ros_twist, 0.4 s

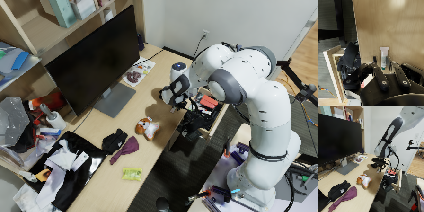R 503 -179 24, -3 0 -100, 100 6 -3, 31. Camera 158 441 1056, 35 -45 -82, -79 -61 0

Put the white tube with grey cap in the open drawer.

twist: {linear: {x: 0.000, y: 0.001, z: 0.001}, angular: {x: 0.00, y: 0.00, z: -0.02}}
gripper: {position: 0.031}
